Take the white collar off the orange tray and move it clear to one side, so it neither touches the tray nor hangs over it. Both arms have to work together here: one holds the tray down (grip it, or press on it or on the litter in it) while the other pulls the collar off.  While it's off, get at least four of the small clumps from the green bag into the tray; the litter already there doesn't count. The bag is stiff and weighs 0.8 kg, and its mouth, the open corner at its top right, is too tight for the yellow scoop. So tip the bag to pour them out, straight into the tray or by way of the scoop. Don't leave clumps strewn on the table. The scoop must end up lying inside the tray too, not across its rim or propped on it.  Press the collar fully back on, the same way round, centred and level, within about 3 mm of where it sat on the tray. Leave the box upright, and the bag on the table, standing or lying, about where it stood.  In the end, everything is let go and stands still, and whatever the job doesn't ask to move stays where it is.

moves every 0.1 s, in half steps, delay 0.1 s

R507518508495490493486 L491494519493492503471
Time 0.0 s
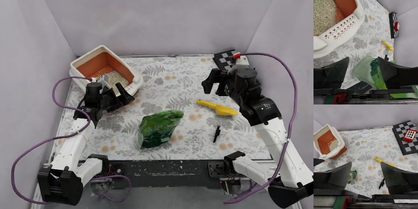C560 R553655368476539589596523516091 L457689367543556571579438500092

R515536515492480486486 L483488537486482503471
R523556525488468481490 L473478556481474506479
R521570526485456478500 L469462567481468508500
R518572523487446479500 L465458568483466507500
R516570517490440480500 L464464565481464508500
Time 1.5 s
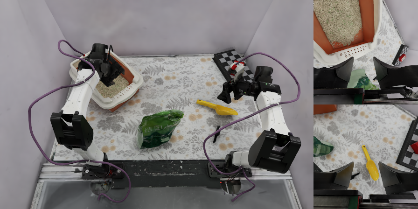C560 R577692378443560556573506568077 L444682398503582557569457558064

R515552483509460505500 L458492535486464508500
R512550482509462507500 L458492535486464508500
R509548481507464508500 L458494530487464510500
R507546480508468510500 L459494527489466509500
R499528481508474510500 L467496514490472508500
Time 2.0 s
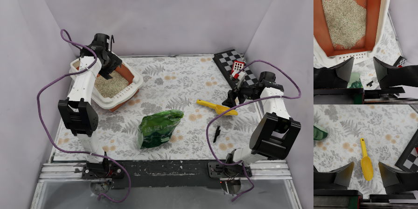C560 R583703377435560546560503580077 L439681407490586550559464573064

R498520484508478510500 L467496509492474507500
R493516483507480512500 L469494508492476507500
R494518485505482513500 L469492513495478509500
R494514485503488514500 L473494509497482508500
R490508487503490512500 L476498504496484506500
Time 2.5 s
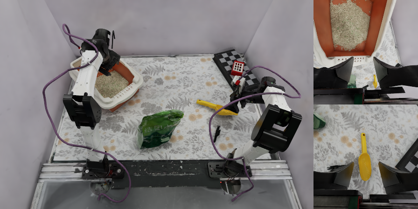C560 R586709376431559542552500585077 L436682411483587546551468580064

R490504487503490514500 L476496504496484506500
R490508487502490514500 L476492510499484507500
R491512484500490515500 L476494510499484507500
R492508486500492515500 L475498508497484508500
R488500487502494514500 L477496503498486505500
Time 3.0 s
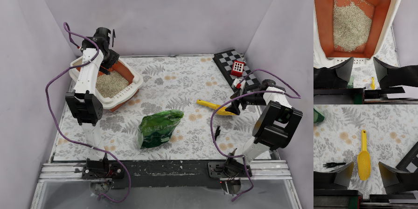C560 R588712375430559540548498588077 L435682412479588543546470584064

R485494491502496514500 L480494499498490505500
R484490492500496515500 L482494494498492505500
R484490492499498513500 L485492495500494504500
R483490490497498514500 L487492499500494504500
R484490492497500514500 L487494499500494506500
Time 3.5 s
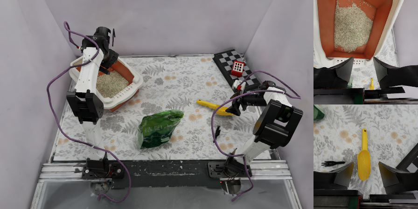C560 R588712375429558539546497589077 L434682412478588542544471585064

R486490493499500513500 L487494499500496504500
R490492496499500509500 L490498497
R495496498499500507500 L495498498
hold
hold
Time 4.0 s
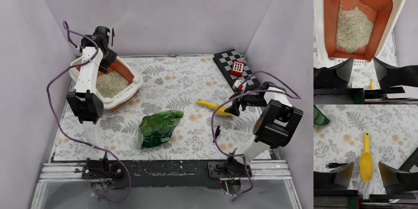C560 R586711374425554539546501589077 L432681412475588541543472586064

hold
R503498503
R503498503
R503498503
R503498503
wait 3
R501526502503500501500
R501554502504500505500
R501580502504500505500
R497600497502498506500
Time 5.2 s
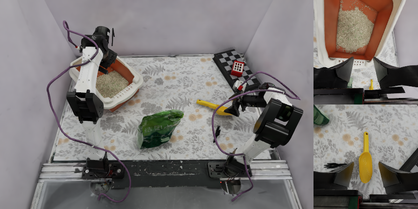C560 R586716374424552539547501589077 L432682412475588541543472586064

R496584502
R498564505507498501500
R499536507509500501500
R497520503507500501500
R496512500
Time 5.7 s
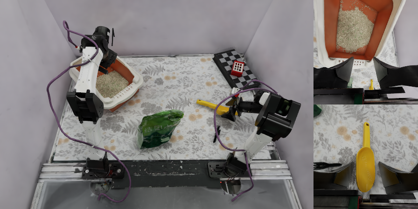C560 R586727374424552539546500589077 L432682412475588541543472586064

R494510496
R493510492499500503460
R493510492499500503460
R493510492499500503460
R495508493498500501460
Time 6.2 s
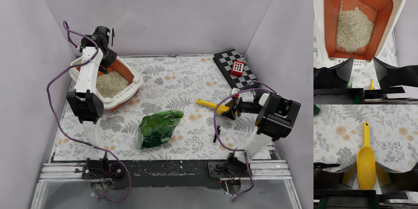C560 R586727375423550540546499589058 L432682412475588541543472586064

R498508494497500499460
R500508494496500500460
R500476496
R500444496
R500404496
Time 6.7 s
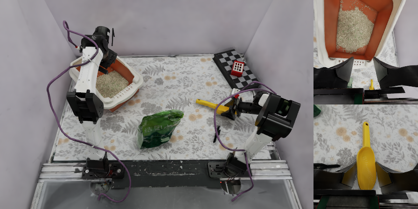C560 R585727374422549540546501589058 L432682412475588541543472586064

R505364502
R507380506506500493490
R504418500502500495490
R498462490
R500480494
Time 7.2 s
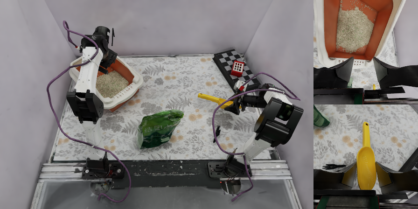C560 R585712374422549540546501589058 L432682412475588541543472586064

R504480500
R506480504
R507482506504500494490
R504484505504500494490
R503488501
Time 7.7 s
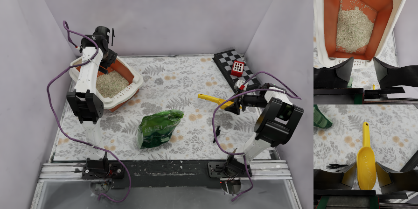C560 R586711374423550539546502589058 L432682412475588541543472586064

R501490502
R501494502
hold
hold
hold
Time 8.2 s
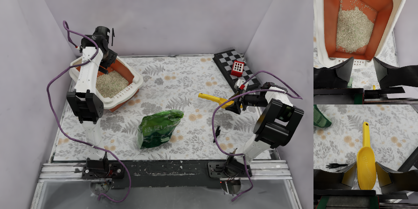C560 R586710374424551540546500589058 L432682412475588541543472586064

R476490514500494500490 L481512508499500503500
R451478529497490499490 L461524511495502504500
R453476528497490499490 L463524511495502504500
R445472534497490497490 L471524508493502505500
R447472535497494497490 L488518503494504502500
R439466542496492495490 L497512499494504502500
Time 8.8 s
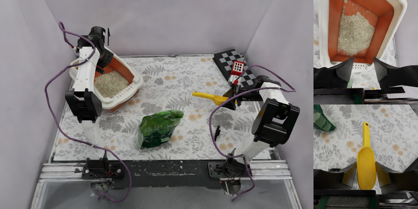C560 R577706378421552533539501592058 L427684414474588540541473587064

R428464545498492496490 L501506497496504502500
R428464545498494496490 L501506497
R429470542496496495490 L501506497
R451478533 L501506497
R450478536 L501506497
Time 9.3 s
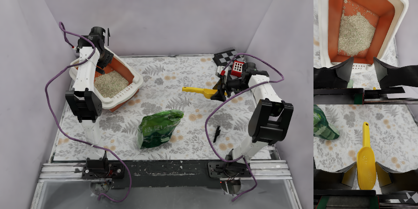C560 R562697385420555525531500595058 L427684414474588539543474587064

R445484534497502497490 L501502497
R432480539497500497490
R440482538
R438486538498500496490
R437498537496502495490
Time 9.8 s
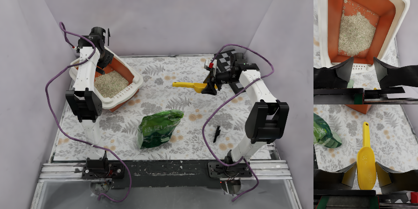C560 R549691388420556523528500596058 L427685414474588539543475587064

R426496541496502495490
R435498537
R435498535
R435498535498506496490
R421494539500504496490
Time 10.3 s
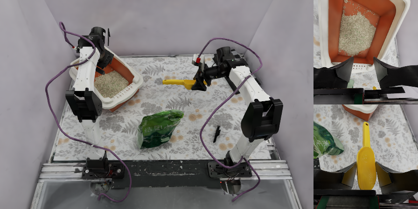C560 R537687391422558521527501596058 L427684414474588539543475587064

R431498537
R430498535503504497490
R432502534503508497490
R418498538503508497490
R428500536503506497490
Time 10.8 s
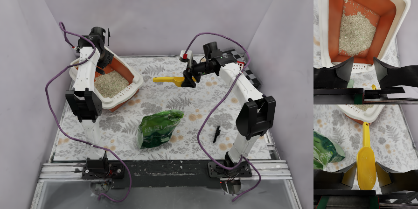C560 R522683392423560520525500597058 L427685414474588539543475587064

R423500534506506498490
R426502535506508498490
R415502535506510498490
R426502535506508498490
R420504533506508500490
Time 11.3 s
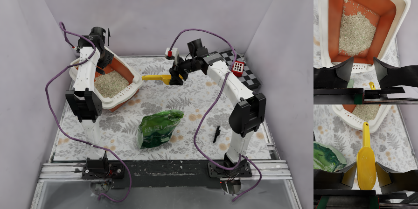C560 R507680393424561520525499597058 L427685414474588539543475587064

R421506534508510499490
R410506535508512499490
R424508536508512499490
R417510534509512501490
R417514536510514503490
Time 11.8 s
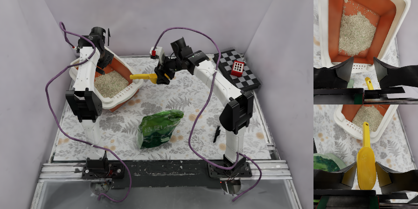C560 R493679393425563522526497597058 L427685414474588539543475587064

R406512541510516504490
R422514541510514504490
R415516539511516506490
R413520542512518508490
R402520545515520511490
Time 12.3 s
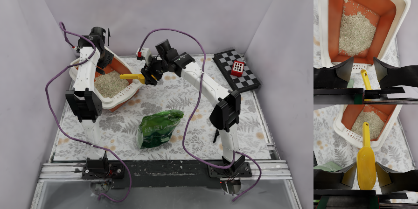C560 R479681395427562527531495595058 L427685414474588539543475587064

R417518545515516511490
R414524544514518514490
R418522549515518515490
R417518551516520517490
R425520550516520517490
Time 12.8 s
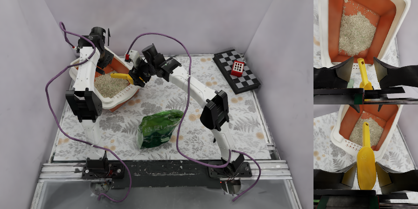C560 R466685398427559534537492593058 L427685414474588539543475587064

R439514542515516515490
R446510537515514515490
R451504539515512515490
R454504541513512516490
R457506537512510514490
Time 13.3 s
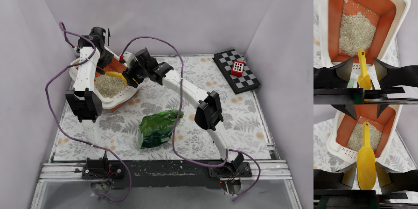C560 R459688400426555539542491590058 L427685414474588539543475587064

R460510534512510513490
R461508531512510513490
R460506529512510513490
R462506529512508513490
R466504529512508513490
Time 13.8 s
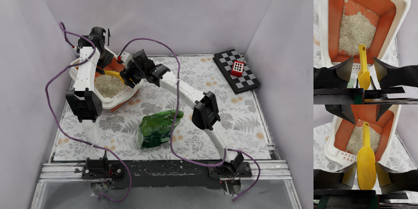C560 R455690401426553542545491589058 L427685414474588539543475587064

R472502527511506511490
R476500527511506511490
R478500524510506509490
R478502524510506509490
R479502522508506510490
